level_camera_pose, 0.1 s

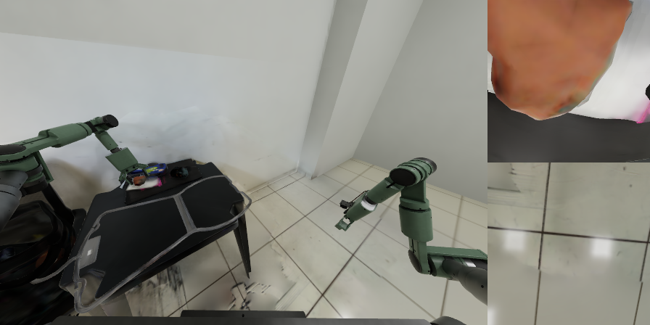R 449 541 408, -1 96 29, 75 -19 63, 75. L -605 490 643, 25 97 4, 74 -22 63, 74. Base. Camera 536, 0 50 87, 100 0 0
R612635352499596529575481563075 L349623411525597504574478563074 B500500500

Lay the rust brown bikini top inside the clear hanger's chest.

L348620411526597504574478564075
